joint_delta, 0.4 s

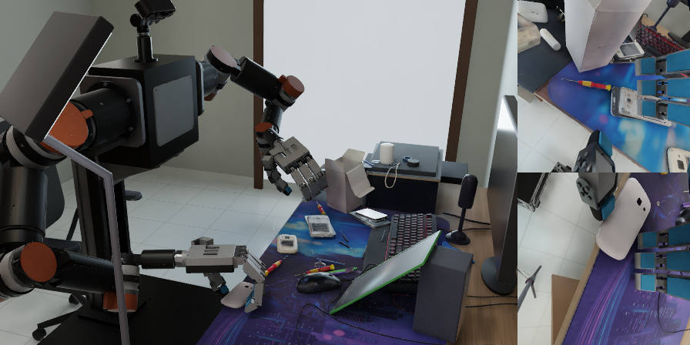R joints 122 -50 -4 92 -79 -60 -59, 407 -309 11, 16 -6 -99, -96 23 -17, 49, tips -99 -59 140, -110 -127 142, -79 -137 136, -53 -153 133. L joints -142 -58 9 102 -131 34 -80, 417 218 91, 27 35 -90, 93 -34 14, 57, tips -101 59 139, -109 131 141, -82 147 140, -51 156 134. Camera 847 -1352 754, -32 88 -34, 94 34 0

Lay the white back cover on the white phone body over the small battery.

R500501502506503501493500t500500500 L500500500500500500500501t501501500i500500500m500500500r500500500
